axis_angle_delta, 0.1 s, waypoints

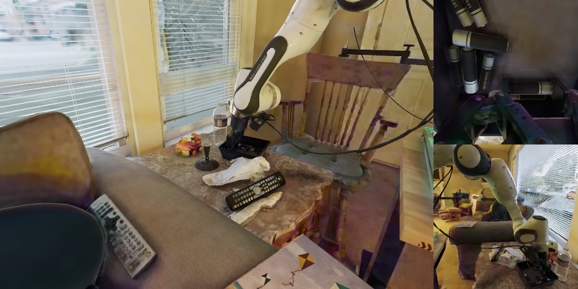R 696 -40 19, 17 1 -98, -11 99 -1, 50. Camera 219 780 476, 51 -75 -42, -82 -57 1

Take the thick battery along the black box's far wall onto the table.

position: 0.0 0.0 2.0; rotation: 0.03 0.85 -0.52 0.7; gripper: 1.1
